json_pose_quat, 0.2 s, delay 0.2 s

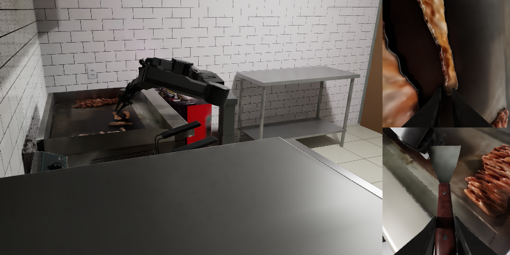R 523 -328 507, 43 64 -63, 83 -56 -1, 24. L 679 -47 383, 59 34 -73, 79 -4 61, 15. Base. Camera 517 1983 995, -14 -93 -34, -99 14 0
{"right": {"position": [0.523, -0.328, 0.507], "rotation": [0.205, -0.799, -0.420, -0.379], "gripper": 0.024}, "left": {"position": [0.679, -0.047, 0.383], "rotation": [0.107, 0.633, 0.683, 0.349], "gripper": 0.015}, "base": [0.000, 0.000, 0.000]}

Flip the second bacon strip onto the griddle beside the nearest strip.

{"right": {"position": [0.523, -0.329, 0.507], "rotation": [0.204, -0.799, -0.419, -0.378], "gripper": 0.000}, "left": {"position": [0.684, -0.040, 0.385], "rotation": [0.107, 0.624, 0.690, 0.352], "gripper": 0.029}}
